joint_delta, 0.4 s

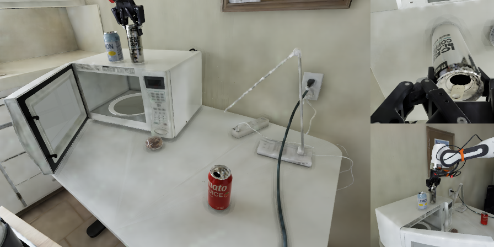R joints -13 23 39 -81 -23 113 31, 697 200 426, 24 -1 -97, 6 100 1, 56. Camera 10 -386 504, 76 42 -49, 46 -89 -5

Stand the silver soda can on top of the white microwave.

R505503495505497497504500
